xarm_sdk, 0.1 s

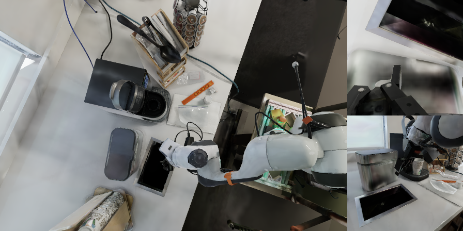R 605 270 144, 41 18 -89, -41 91 0, 64. Camera 579 167 1163, 3 -10 -99, -95 -32 0
arm.set_servo_cartesian([605.3, 270.0, 143.9, -179.8, 26.5, -155.7])
arm.set_gripper_position(618)

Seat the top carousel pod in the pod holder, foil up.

arm.set_servo_cartesian([583.1, 185.5, 185.7, -180.0, 33.1, -161.8])
arm.set_gripper_position(617)
